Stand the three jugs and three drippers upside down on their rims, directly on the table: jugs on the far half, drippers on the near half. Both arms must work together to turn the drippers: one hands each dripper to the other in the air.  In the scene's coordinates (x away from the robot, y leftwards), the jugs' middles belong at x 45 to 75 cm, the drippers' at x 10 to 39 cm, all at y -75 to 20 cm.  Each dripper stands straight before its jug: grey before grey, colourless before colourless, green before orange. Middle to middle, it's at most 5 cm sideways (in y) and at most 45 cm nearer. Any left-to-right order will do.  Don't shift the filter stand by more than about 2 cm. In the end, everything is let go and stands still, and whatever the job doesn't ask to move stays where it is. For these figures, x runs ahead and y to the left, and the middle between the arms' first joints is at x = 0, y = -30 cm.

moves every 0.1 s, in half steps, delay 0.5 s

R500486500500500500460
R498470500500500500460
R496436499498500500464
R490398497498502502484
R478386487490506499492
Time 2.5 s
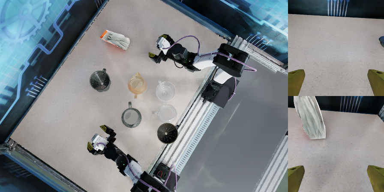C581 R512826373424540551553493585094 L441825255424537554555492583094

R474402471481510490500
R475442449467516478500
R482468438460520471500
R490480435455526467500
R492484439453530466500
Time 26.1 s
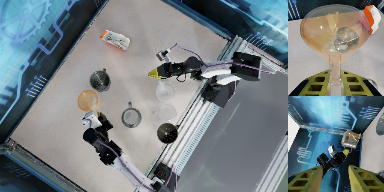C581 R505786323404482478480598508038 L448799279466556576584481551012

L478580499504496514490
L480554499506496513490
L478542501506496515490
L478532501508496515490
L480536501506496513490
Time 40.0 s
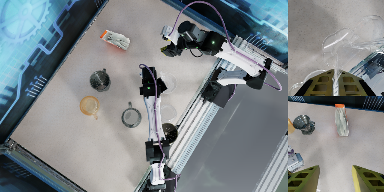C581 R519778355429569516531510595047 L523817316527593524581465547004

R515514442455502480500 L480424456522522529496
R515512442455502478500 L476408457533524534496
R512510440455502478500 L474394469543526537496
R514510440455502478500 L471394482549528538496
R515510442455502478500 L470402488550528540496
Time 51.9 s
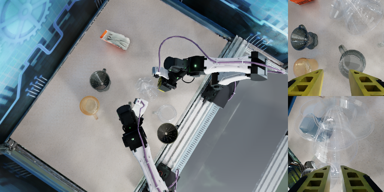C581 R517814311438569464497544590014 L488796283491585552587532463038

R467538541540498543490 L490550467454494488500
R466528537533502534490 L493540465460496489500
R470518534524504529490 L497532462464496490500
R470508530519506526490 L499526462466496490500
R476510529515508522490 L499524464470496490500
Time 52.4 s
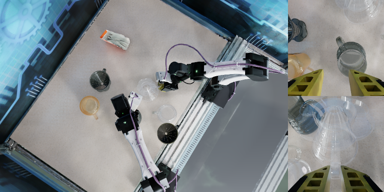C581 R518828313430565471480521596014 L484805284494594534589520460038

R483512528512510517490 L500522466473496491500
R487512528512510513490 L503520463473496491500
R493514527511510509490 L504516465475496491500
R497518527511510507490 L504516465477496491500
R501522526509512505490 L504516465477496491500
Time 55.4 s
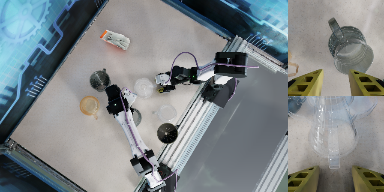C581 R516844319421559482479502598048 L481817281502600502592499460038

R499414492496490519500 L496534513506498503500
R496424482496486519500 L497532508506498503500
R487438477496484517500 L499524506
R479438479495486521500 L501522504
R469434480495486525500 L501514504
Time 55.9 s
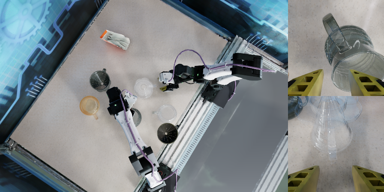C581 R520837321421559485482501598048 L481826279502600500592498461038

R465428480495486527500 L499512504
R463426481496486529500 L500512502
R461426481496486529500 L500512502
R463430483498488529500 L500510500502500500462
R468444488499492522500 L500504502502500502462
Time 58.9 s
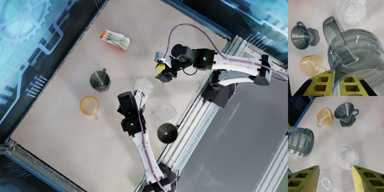C581 R512791324423559475507546588048 L488792288484587546579539454006

R522510497449526450500 L504394578582520540495
R522510497449526450500 L504390578586520539495
R520508495449524450500 L504386580588520541495
R519508493449524450500 L508386578590520541495
R521508493447524448500 L514382577592522541495
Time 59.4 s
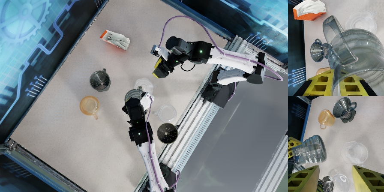C581 R510786326428563470524562574048 L491792293480572566569558457006

R521508493449524448500 L515378573594522538495
R523510493451522452500 L517372568589522537495
R525516491458518455500 L514376561581518532495
R527520490462516456500 L515386553572516529495
R523522491465514460500 L516392542566514526495
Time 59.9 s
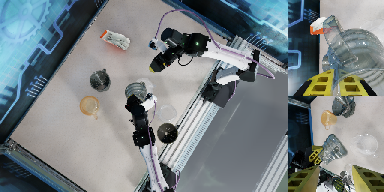C581 R508780327433565463542573553048 L492798300479550584554577467006

R521520491467514462500 L515398536562514524495
R521522493469514462500 L516402532559514523495
R519520493469512464500 L516404528557512523495
R519520493471512463500 L515406522555512521495
R521526493476510467500 L512404517551508520495
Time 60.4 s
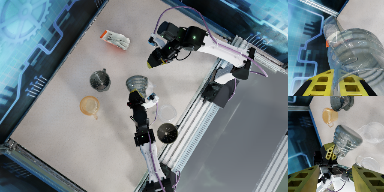C581 R507775328438565457556576534048 L493798307483524596542590485006

R521530491480508468500 L512400513544508516495
R523534493482506472500 L509400511540506515495
R521532493485504474500 L509406509538504513495
R519532493486504474500 L507410509536504512495
R520534495486504474500 L507414509534504510495
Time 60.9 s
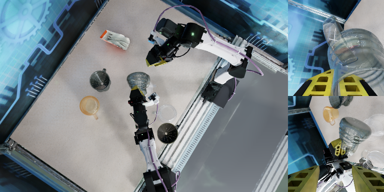C581 R507773328439564453562575522048 L495799311487510599536593495006

R518530496489502477500 L507422507530504510495
R518520496492502483500 L505430507527502509495
R513512494494500489500 L503438506523502507495
R509506495497500494500 L501446506519500506495
R504502498 L499458504515500504495
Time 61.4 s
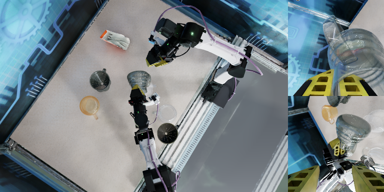C581 R508774328441565452566573518048 L495796311488504599533594500006

L498470502510498503495
L498486500
hold
hold
L496504501
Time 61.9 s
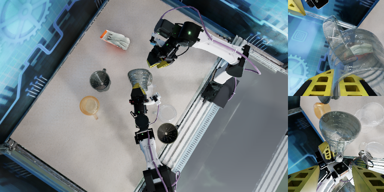C581 R510777327446568450572568515048 L496789312490494599530595508006

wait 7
L498504500
L498504500
R497502494498500500500 L500504500
R494504487498502500500 L498504500
R487512477496502501500 L500504500
R480518470494504503500 L500504500
R482518472 L500504500
R483510478499504506500 L500504500
R484500486501504510500
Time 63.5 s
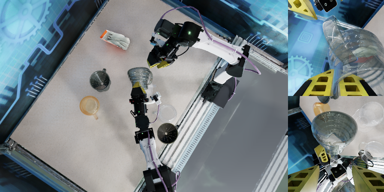C581 R510777327447568450573567514048 L496786313490490599529595512006

R486502488503502510500
R488502487505502507500
R491502489505502507500
R493504491505502507500
R493508493507502505500
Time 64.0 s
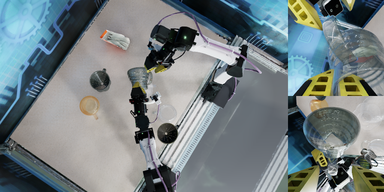C581 R507782322448567447575566510048 L496786313490490599529595513006

R496506497507502505500
R496500499507502507500
R498502502507504505500
R500502502507502505500
R500500502507502505500
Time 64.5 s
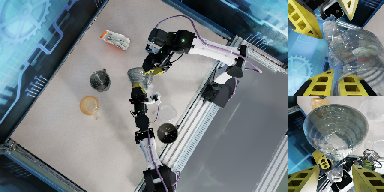C581 R505783320447566446574566509048 L496787313490491599529595512006

R502500502507502505500
R502498502507502505500
R502496500505502505500
R500496500
hold
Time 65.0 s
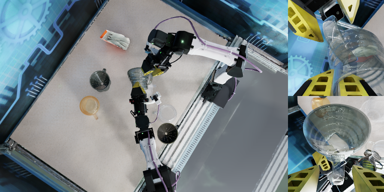C581 R504783319447566446574567509048 L496787313490491599529595512006

hold
hold
hold
R500502500500500498460
R500502500500500498460
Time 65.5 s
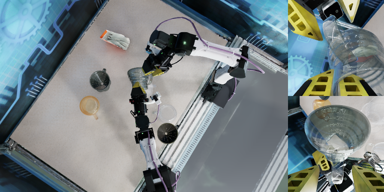C581 R504783319445566449572569510048 L496787313490491599529595512006

R500500500500500498472
R500500498500496500486
R500500498502496502486
R500500498502496502486
L502502500500502498533
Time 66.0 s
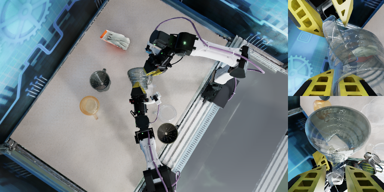C581 R504783320445566449572568510022 L496786313489491599529595512006

L502502500500502498533
L500502500500502498523
hold
hold
hold
L499502496
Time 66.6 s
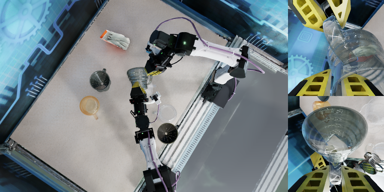C581 R504783320445566450573568510015 L496786313489490599529595512026

L501502492
L504504467
L507506443
R499498506500502500490 L507510416496500501500
R499498510504502499490 L502510405494498501500
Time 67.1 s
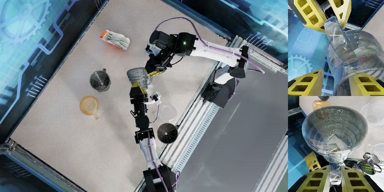C581 R505784320445567450572568511015 L496786313490490599529595512037

R502500530516502502490 L489514429484496500500
R502502550529504502490 L478530456471496498500
R503504570543504507490 L466550484457496495500
R505508586551504505490 L459560497449496495500
R508514594557504507490 L456548506447496497500
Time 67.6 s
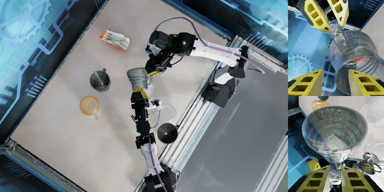C581 R505784320445567449573568511015 L498785305491489599529595513037

R509514598561504506490 L458546503447498497500
R509514598563504506490 L460552501445498497500
R511514599563504506490 L460566499441498496500
R511516603564504508490 L460582499439498494500
R510518606566504510490 L457592497436498492500
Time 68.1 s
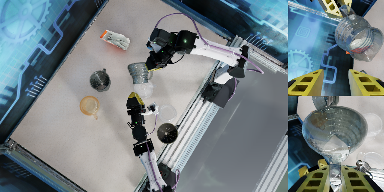C581 R505786327445574462573565522015 L492784300487500599531595504037

R508516608568504513490 L459594495436498492500
R502508609571504517490 L461588493439500494500
R500506611571504519490 L463586491439500494500
R496504613573506521490 L462588487439498494500
R495506616573506521490 L462592485439498494500
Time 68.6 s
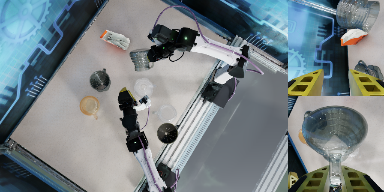C581 R508792344447584489574553541015 L482783304484524596532593482037

R493504618575506521490 L459596481439496494500
R491502620576506523490 L457598477437496494500
R490498622578508524490 L456598473437496494500
R488476596562508524490 L472584467449496495500
R486470597562508524490 L473584465449496495500
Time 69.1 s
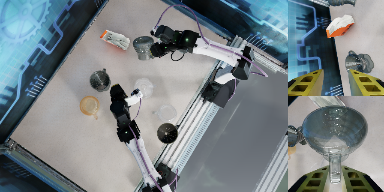C581 R511801357446584511573539556015 L474789307484546587535586461037

R485470603566508528490 L473586465447498493500
R489472590558508525490 L474574473455498496500
R495484589557510521490 L474582467453498494500
R492488594559510523490 L475588461449498493500
R490486582551510520490 L480574466455498494500
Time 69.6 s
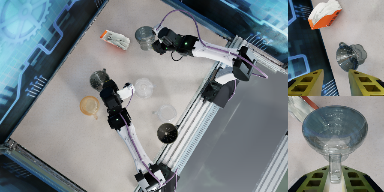C581 R512812371446577534572521566015 L466797310483565574538574444037

R495508569542512517490 L479574462455498494500
R494512559539510519490 L484576456455500494500
R493514555537510519490 L483570462457500493500
R498520549531512518490 L486576457459500493500
R497508543527512519490 L494576454461500493500
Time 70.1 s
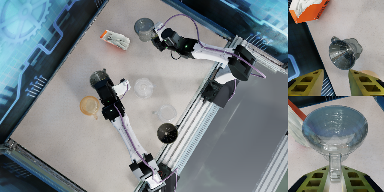C581 R512817381441564550570509571015 L460803313482576562540563434037

R495498541525512521490 L498572454465500492500
R502504534520512518490 L499566458469502494500
R508508529516512514490 L499558460471502494500
R515508524513510508490 L499554460473502495500
R519512522511510505490 L499552462473502495500
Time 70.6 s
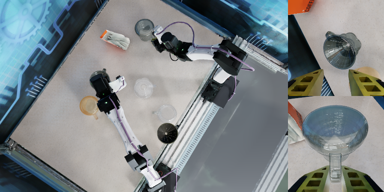C581 R512830386441559556569502572015 L456809314482583553541555427037

R521516520508510503490 L501554462475502495500
R522520517508510501490 L501556462475502495500
R524524515506510501490 L501558462475502493500
R528528513506510499490 L503560461475502493500
R530530512504510498490 L503562461475502493500
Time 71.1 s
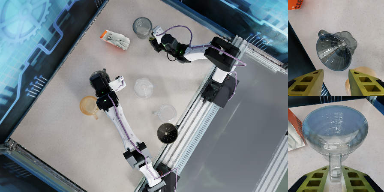C581 R509832388437550559570503572015 L455812313482586548542551425037

R530528510501510496490 L503558461477502495500
R532526510501510494490 L503554461477502495500
R534526510501510494490 L503554461477502495500
R533526508501510494490 L503554461477502495500
R533526508501510494490 L503554461477502495500
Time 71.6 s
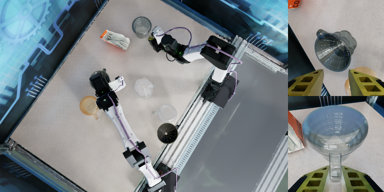C581 R508833389435546561570503572015 L455814313482586547542550424037

R533526508499510492490 L503550463479502495500
R529524508499510492490 L506542469481502494500
R525522507499510492490 L507526479487502496500
R521522503497508492490 L507510489494500497500
R516520500497504492490 L503500496
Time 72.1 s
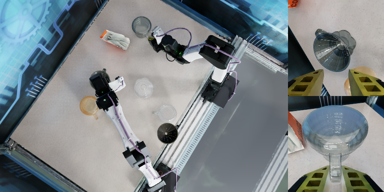C581 R508833389435545561569503572015 L454815312482587546542549424037

R514520498495502493490
R512520496495502493490 L502496502
R510520497495500493490 L501496504
R509520495495500493490 L501496504
R507518495495500493490 L501496504
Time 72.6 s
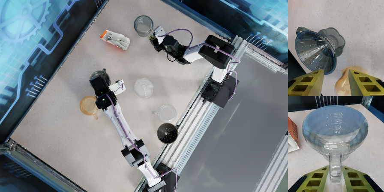C581 R510833390437544564572502569015 L455821308484591538542541419037

R507516495495500493490 L501496504
R507516495495500493490 L501496504
R507516495497500492490 L501496504
R507516495497500492490 L501496504
R505516495497500492490 L501496504
R505516495497500492490 L501496504
R505516495495500493490 L501496504
R505516495495500493490 L499496504
R505516495497500492490 L498496502
R505516495497500492490 L498496502
R502498500499500496534 L497502508
R497480504502500502534 L494508513
R496456501502500504526 L490524519
R476400505510498519500 L487538526502498502500
R477368495513496525500 L485544528
R480346486518496532500 L482542531504498503500
R484358482518496532500 L482534531507498505500
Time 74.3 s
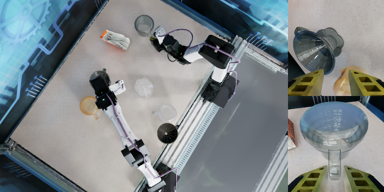C581 R513837390441548564573500568034 L455821308484591538543540419037

R487388477514496528500 L482526529507498505500
R478412483511494525500 L483514526509500505500
R469420492512494527500 L487508522507500505500
R462416499514494528500 L488500520507500505500
R458412501514494532500 L490496517507500505500
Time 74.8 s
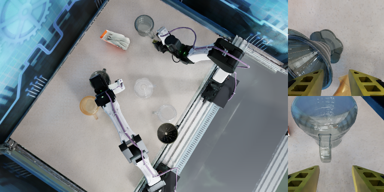C581 R519833388446554564575497566048 L454830310486593535544538419037

R456408504516494532500 L490494515507500505500
R454406504517494534500 L492494515507500505500
R456412506516494532500 L492496515507500505500
R463428507514496528500 L493496511
R467444510511498523500 L497498506502500502462
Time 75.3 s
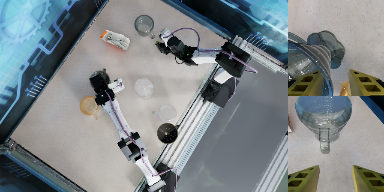C581 R522832385447557563575495566048 L453834311486592535545538419037

R473454510509498519500 L498502502500500500462
R477462509506498515500 L500502500500500500484
R483470508506498511500
R488480504503498508500
R494492501
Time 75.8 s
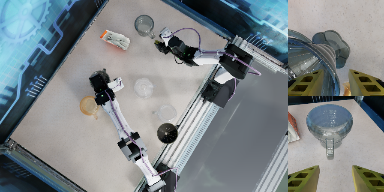C581 R520826385443551564574498567048 L451833313484591538544541420027

R498482500 L502484498
R498470500 L502468498
R501448490492498499500 L506442497502502502496
R509444479481496494500 L512420496504504503496
R519462459464490490500 L525416493511508507496
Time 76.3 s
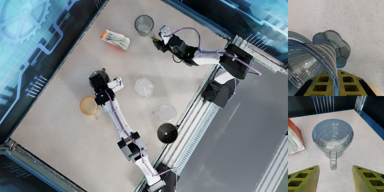C581 R517821386439544566574501567048 L451833313483591539544542420005

R525486444452486486500 L537408491519512510496
R529514432439482482500 L549392492530516516496
R532528423433480478500 L551378502543520523496
R536528423431482479500 L550370516554526529496
R538522420431482481500 L549372522558528531496
